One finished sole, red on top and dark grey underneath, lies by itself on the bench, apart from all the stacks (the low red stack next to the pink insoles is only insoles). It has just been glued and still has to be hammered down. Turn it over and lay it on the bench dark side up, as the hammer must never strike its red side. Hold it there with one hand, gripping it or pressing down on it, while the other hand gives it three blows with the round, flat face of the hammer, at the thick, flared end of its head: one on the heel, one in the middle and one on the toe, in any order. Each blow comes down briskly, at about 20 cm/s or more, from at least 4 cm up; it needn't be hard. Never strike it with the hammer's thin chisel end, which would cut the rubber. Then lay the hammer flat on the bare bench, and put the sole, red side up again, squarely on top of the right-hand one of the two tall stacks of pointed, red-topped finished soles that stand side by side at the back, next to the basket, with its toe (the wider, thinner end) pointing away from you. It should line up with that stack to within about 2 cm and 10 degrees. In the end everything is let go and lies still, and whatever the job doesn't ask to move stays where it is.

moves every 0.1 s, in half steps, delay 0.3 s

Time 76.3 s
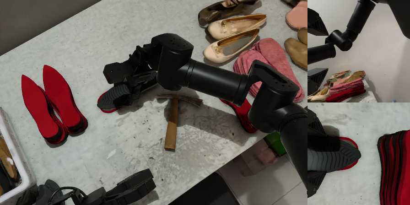C573 R469737328462590479453501588071e566660296 L499683257589492545491594533068e409651161

R502490501
R506482501
R513468505
R518456506503498499500
R525448505510494503500
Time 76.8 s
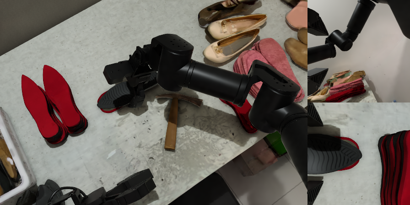C573 R469737328462590480453500588103e568660296 L499683257589492545491594533068e409651161

R531448499517488507500
R543462493523484509500
R549472482527480509500
R553476477529478510462
R554478478527476509462
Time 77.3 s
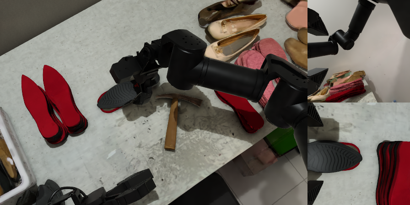C573 R476726328460591487447489584102e580657298 L499683257589492545491594533068e409651161

R556486479522474501467
R556492484519474495483
R552500486514472487500
R553504489510470483500
R549502496508468479500
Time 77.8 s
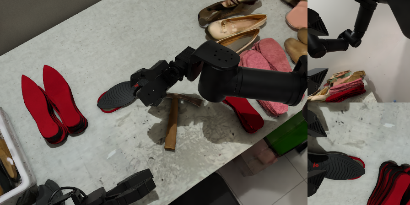C573 R488721324457590497433470568067e598655297 L499683257589492545491594533068e409651161

R550504501509470477500
R550504501508470479500e500490504
R551506500506470478500e500494504
R546506501508474479500
R537504501507476483500
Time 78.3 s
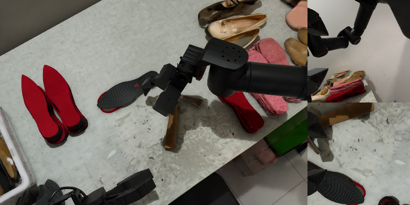C573 R500723320474596494413479544065e602650299 L499683257589492545491594533068e409651161

R531500499505480487500
R528500504504486489500
R520500505503488490500
R519500504503490490500
R514498504504490493500
